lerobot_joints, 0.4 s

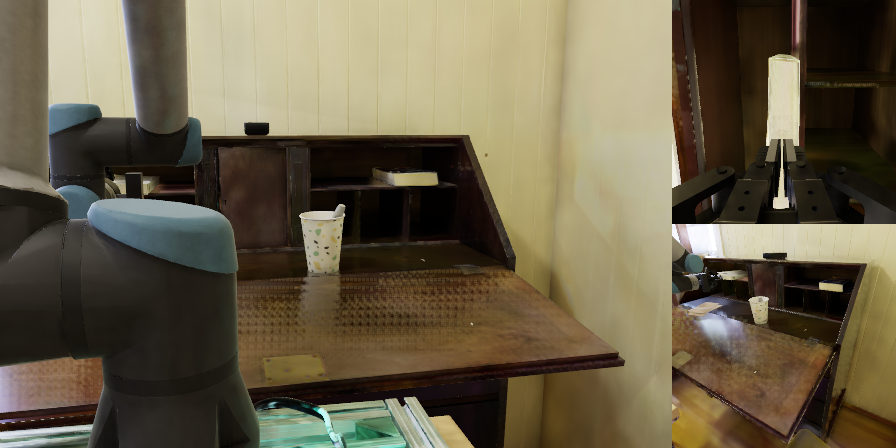R joints -174 -68 115 -47 94 -90, 654 182 150, 100 3 -1, -1 0 -100, 4. Camera -480 -62 280, 97 -17 -18, -18 -98 0
{"j1.pos": -174.3, "j2.pos": -68.3, "j3.pos": 115.5, "j4.pos": -46.8, "j5.pos": 94.2, "j6.pos": -89.9, "grip.pos": 5}

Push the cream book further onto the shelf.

{"j1.pos": -174.6, "j2.pos": -65.5, "j3.pos": 110.9, "j4.pos": -45.1, "j5.pos": 93.9, "j6.pos": -89.9, "grip.pos": 4}
